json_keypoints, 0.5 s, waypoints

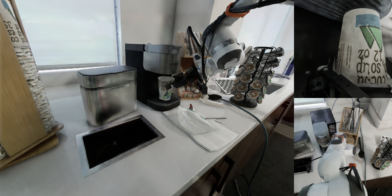R 697 57 134, 61 63 -48, -72 69 -1, 82. Camera 270 487 329, 74 -53 -42, -57 -82 4
{"arm": {"points": [623.7, -18.4, 191.2, 733.7, 21.9, 134.2, 660.7, 92.5, 133.6]}}

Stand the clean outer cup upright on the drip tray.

{"arm": {"points": [631.8, -10.0, 172.2, 743.1, 27.7, 115.7, 671.5, 100.6, 115.6]}}
